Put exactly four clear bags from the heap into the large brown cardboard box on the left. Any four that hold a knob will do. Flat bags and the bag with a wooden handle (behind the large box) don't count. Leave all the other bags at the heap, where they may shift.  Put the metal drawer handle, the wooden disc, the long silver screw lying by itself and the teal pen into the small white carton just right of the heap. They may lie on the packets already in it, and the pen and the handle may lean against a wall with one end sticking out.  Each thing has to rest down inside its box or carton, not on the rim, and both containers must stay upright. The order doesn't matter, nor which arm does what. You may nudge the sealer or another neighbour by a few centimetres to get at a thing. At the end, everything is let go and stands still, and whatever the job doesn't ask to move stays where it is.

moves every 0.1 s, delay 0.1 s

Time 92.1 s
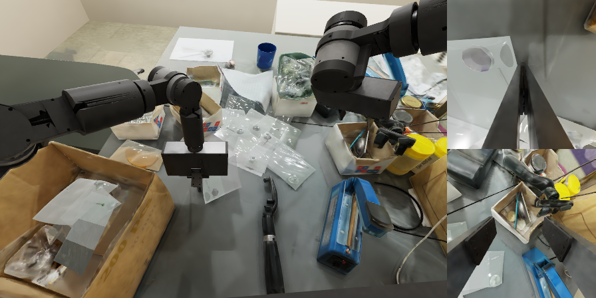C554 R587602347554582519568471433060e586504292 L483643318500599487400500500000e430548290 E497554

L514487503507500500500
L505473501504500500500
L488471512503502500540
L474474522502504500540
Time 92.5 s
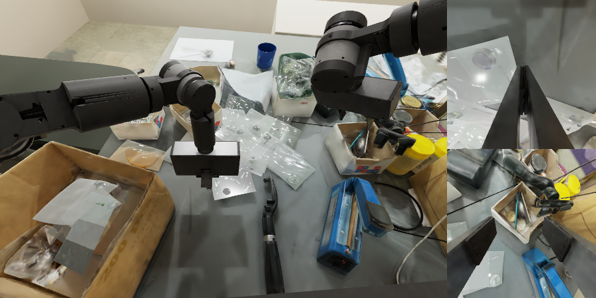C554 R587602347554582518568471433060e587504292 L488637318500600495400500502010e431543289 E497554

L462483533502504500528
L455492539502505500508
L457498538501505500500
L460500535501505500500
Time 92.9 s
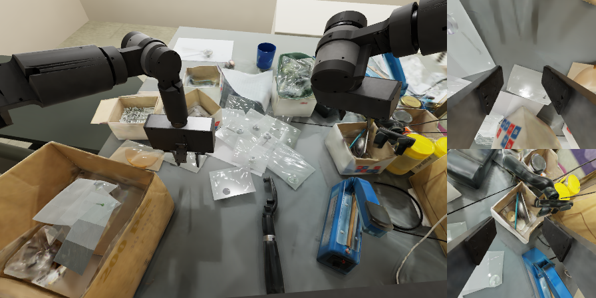C554 R587602347554582518568471433060e586504292 L471630333500600499400500510048e421539292 E497554

L471509524
L482517515
L492512506
L499503501
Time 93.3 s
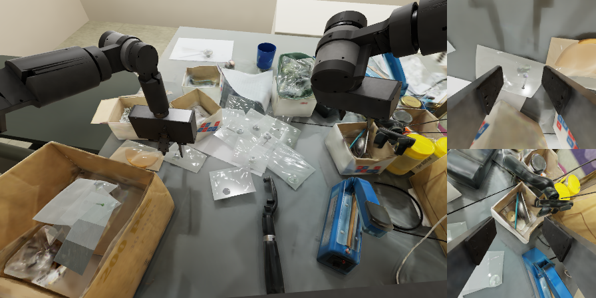C554 R587602347554582518568471433060e586504292 L460635342500600499401500513048e417544293 E497554

hold
hold
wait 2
L499507502500499500500
L499514504500497500500
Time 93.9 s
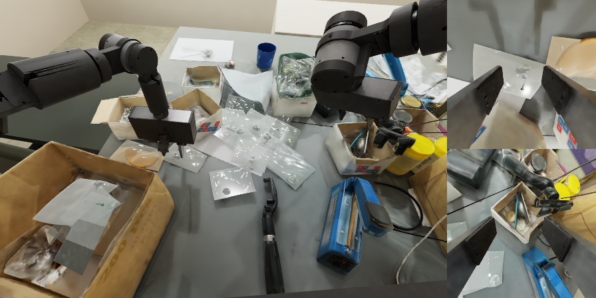C554 R587602347554582518568471433060e586504292 L460635343500600499401500512048e417545294 E497554

L499517502
L500519500
L500514499
L500509499
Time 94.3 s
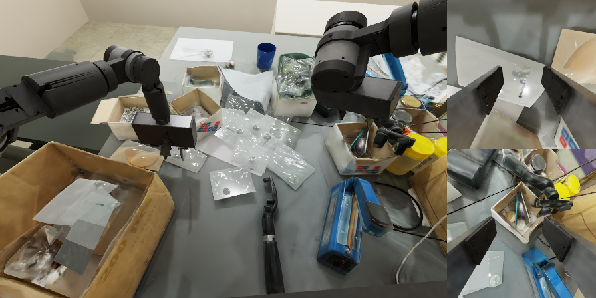C554 R587602347554582518568471433060e586504292 L460642344500600499401500510048e418549294 E497554

L500504500501500500460
L500501500500500500460
L500500500500500500476
L500500500500500500477
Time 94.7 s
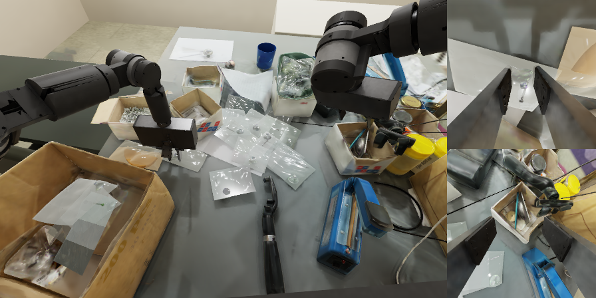C554 R587602347554582518568471433060e586504292 L460644344500600500401500510024e418550294 E497554

L500500500500500500477
L501500499500500500477
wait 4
L506492497
L512483495
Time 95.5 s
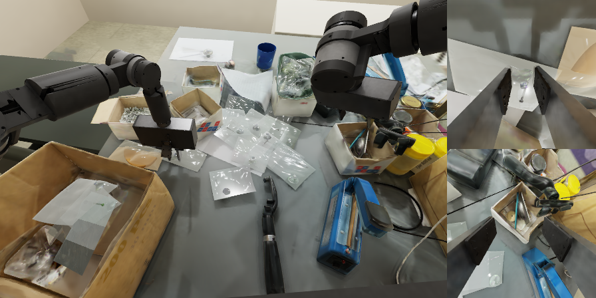C554 R587602347554582518568471433060e586504292 L460644344500600500401500510024e418549294 E497554

L508470494
L503458494
L497448493500499500490
L492443492500498500490
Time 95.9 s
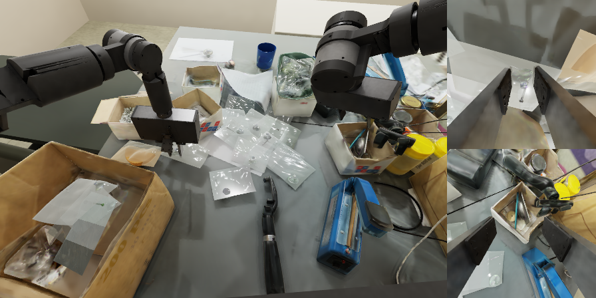C554 R587602347554582518568471433060e586504292 L463630340500600499401500510024e417541293 E497554

L487442491501497500490
L484442489501496500490
L482443488500495500490
L482443488500495499490
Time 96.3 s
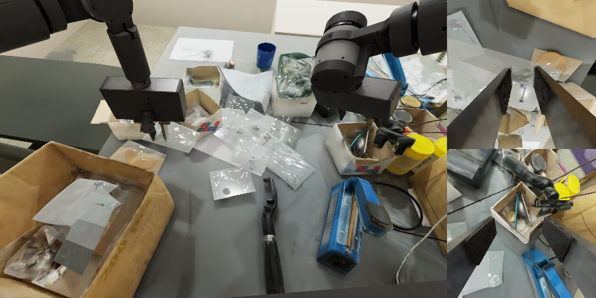C554 R587602347554582518568471433060e586504292 L457605336499600499400499505024e409524289 E497554

L483444488501495499490
L484445488500496500490
L488458491500497500490
L491471494e498483489
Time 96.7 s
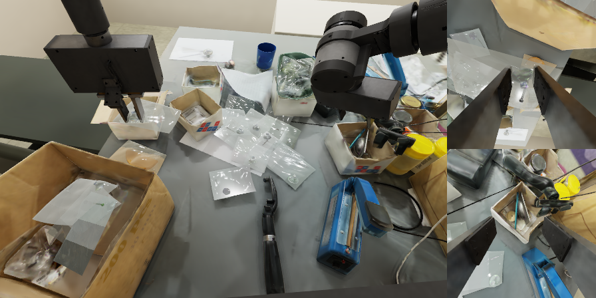C554 R587602347554582518568471433060e586504292 L450582331500600499400500498024e403513284 E497554

L496485497
L499496500
hold
hold
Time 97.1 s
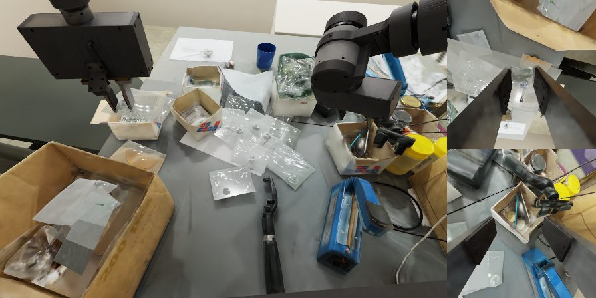C554 R587602347554582518568471433060e587504292 L448575330500600500400500497024e401508280 E497554

hold
L494500490
L488500481500499500490
L480500470
L474500461
L472503458
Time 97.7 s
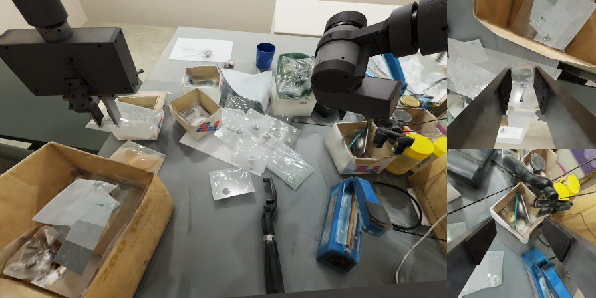C554 R587602347554582519568471433060e586504293 L441577319500600499400500496024e390505276 E497554

L472506457
L473513458
L475519461
L481517472e475503485
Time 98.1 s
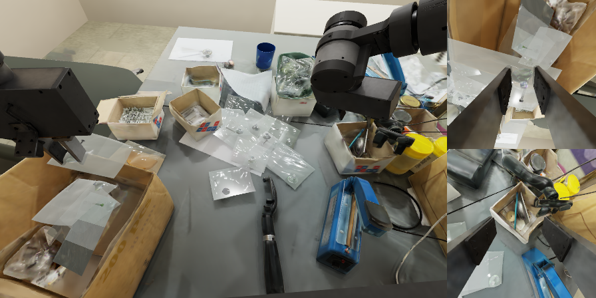C554 R587602347554582519568471433060e586504293 L429581300500600499400500496024e372504267 E497554

L487514481e483502489
L494508490
L499502498
hold
